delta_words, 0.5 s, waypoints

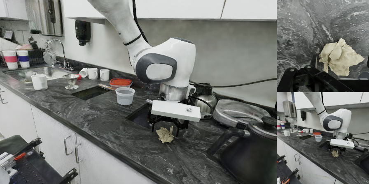R 130 335 442, 1 100 9, -98 -1 20, 88. Camera 369, 3 36 93, 100 -8 0

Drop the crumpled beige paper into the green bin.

R right 4 down 18 away 6 cw 1 close 1
